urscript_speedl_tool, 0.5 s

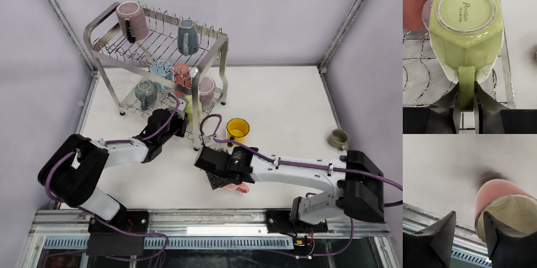R 44 753 255, -17 90 39, 91 0 40, 39. L -80 747 490, 46 37 81, 86 1 -50, 13. Camera 848, -2 87 50, 100 2 0

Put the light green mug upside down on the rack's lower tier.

speedl(in_tool([0.000, 0.001, 0.000, 0.00, 0.00, 0.00]), a=5) # right
rq_move(143) # right
speedl(in_tool([0.003, -0.001, 0.000, 0.00, 0.02, 0.01]), a=5) # left
rq_move(255) # left
